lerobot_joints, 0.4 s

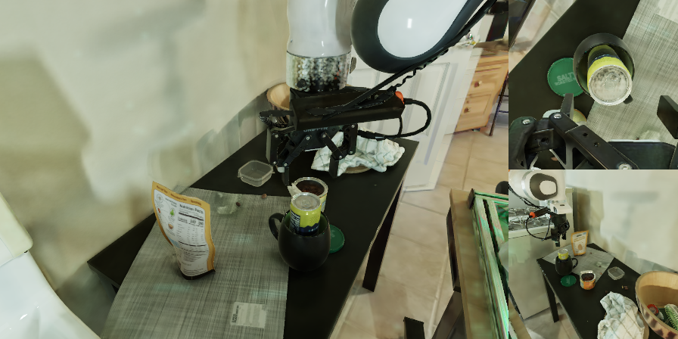R joints -8 -13 25 -147 7 136 65, 418 123 212, 0 0 -100, 81 58 0, 82. Camera 297 578 537, 37 -75 -55, -91 -42 -4
{"j1.pos": -8.0, "j2.pos": -13.1, "j3.pos": 24.6, "j4.pos": -146.9, "j5.pos": 6.9, "j6.pos": 135.6, "j7.pos": 65.2, "grip.pos": 93}

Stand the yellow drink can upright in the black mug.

{"done": true}
